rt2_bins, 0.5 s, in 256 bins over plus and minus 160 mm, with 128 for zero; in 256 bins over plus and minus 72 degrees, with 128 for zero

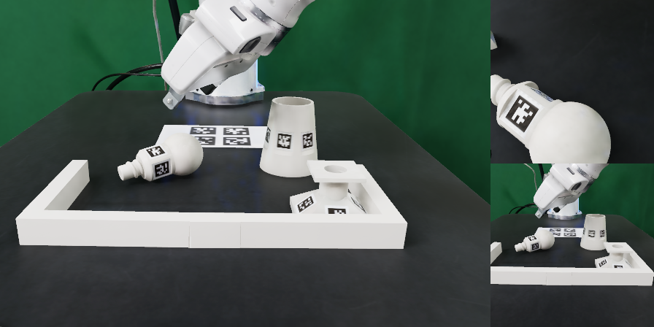R 448 -59 117, -31 -57 -76, -88 47 0, 79. Camera 1082 -41 249, -93 8 -35, 8 100 3

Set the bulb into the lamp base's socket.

0 127 131 128 130 127 165 0
